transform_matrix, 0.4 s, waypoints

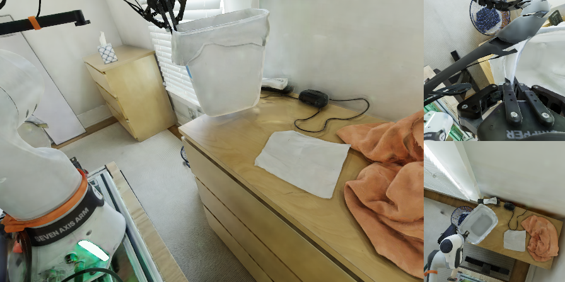R 433 239 307, 12 -6 -99, 90 -42 13, 8. Camera 120 -385 423, 40 68 -61, 79 -60 -15
matrix: 0.424 0.897 0.122 0.433 0.906 -0.420 -0.057 0.239 0.000 0.135 -0.991 0.307; gripper: 0.008

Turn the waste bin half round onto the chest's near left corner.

matrix: 0.043 0.991 0.125 0.403 0.999 -0.043 -0.007 0.193 -0.002 0.126 -0.992 0.310; gripper: 0.000
